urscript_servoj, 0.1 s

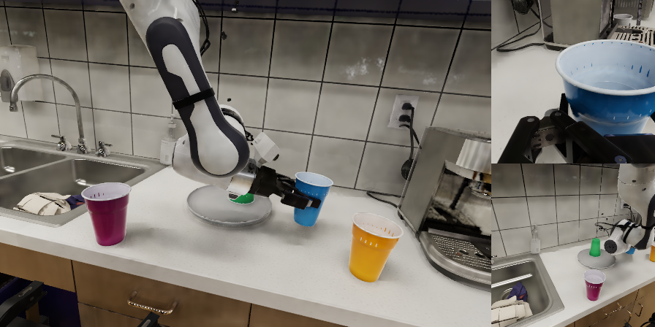R joints 15 41 -33 -121 -109 133 -16, 563 -342 237, 33 -91 -27, -94 -34 0, 76. Camera -15 -265 476, 94 16 -29, 20 -98 9
servoj([0.2653, 0.7133, -0.5687, -2.1100, -1.9047, 2.3273, -0.2773])
rq_move(30)

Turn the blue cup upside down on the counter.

servoj([0.2875, 0.6366, -0.5762, -2.2032, -1.9197, 2.3380, -0.2770])
